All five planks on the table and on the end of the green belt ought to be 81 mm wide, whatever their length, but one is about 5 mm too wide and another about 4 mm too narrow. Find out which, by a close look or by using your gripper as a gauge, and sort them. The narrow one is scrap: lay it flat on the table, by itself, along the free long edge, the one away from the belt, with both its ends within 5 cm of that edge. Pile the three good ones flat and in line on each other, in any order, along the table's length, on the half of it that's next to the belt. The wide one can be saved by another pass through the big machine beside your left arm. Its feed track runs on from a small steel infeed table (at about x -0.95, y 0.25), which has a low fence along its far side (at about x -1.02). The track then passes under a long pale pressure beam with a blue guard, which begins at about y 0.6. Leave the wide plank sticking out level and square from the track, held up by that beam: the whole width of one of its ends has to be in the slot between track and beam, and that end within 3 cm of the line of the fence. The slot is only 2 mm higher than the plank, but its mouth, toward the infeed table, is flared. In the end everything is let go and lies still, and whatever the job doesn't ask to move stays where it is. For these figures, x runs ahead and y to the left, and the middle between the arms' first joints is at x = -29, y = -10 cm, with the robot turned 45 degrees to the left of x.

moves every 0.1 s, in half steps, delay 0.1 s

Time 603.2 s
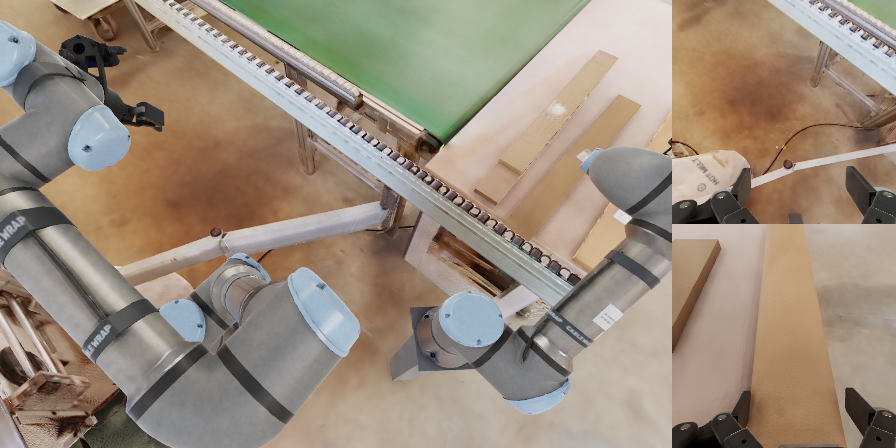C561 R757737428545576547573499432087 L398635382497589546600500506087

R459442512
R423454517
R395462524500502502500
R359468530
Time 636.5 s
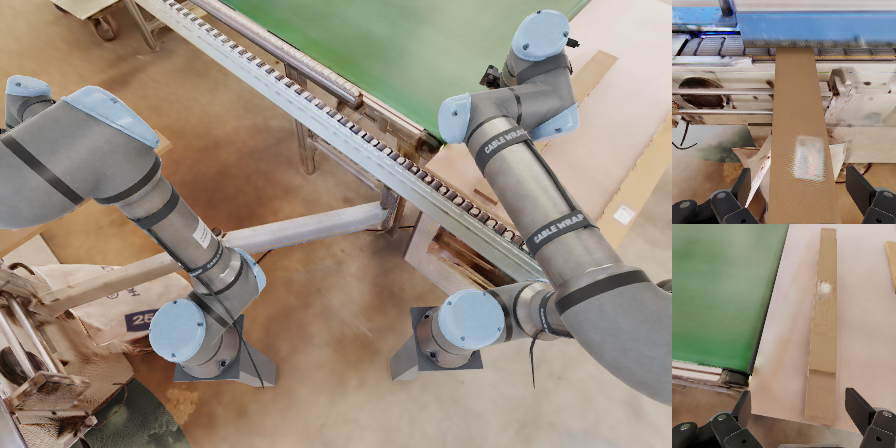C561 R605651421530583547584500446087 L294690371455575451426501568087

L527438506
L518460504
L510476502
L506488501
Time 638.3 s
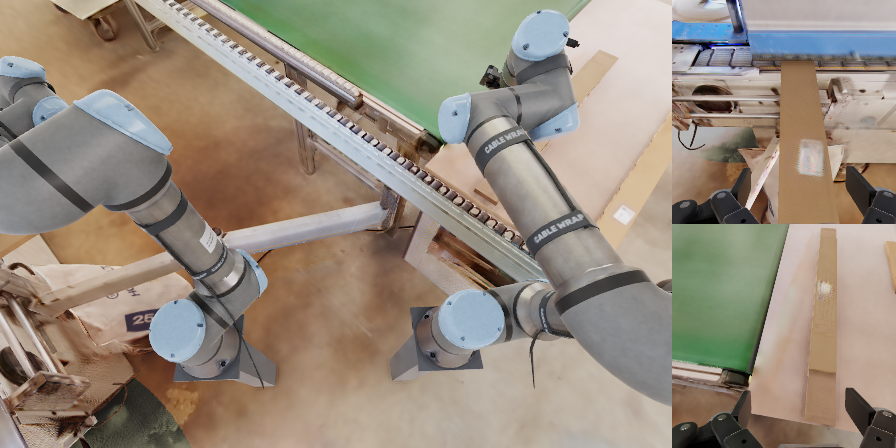C561 R605651421530583547584500446087 L298680371455574451426500568087

hold
hold
hold
hold
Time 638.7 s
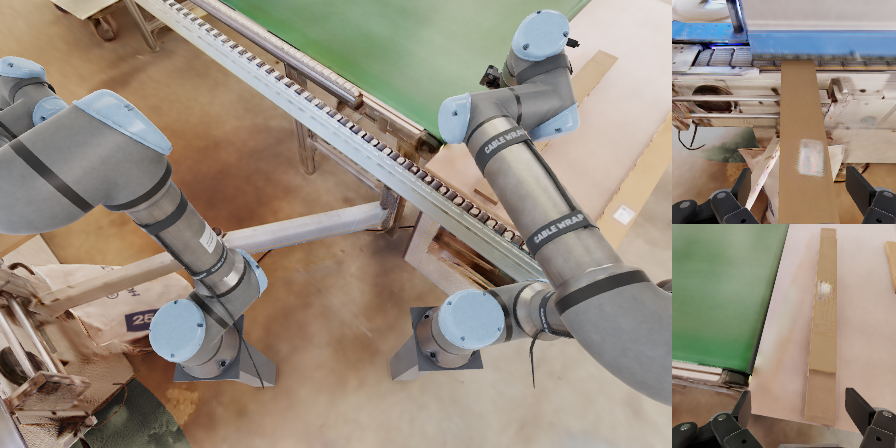C561 R605651421530583547584500446087 L298680371455574451426500568087

done
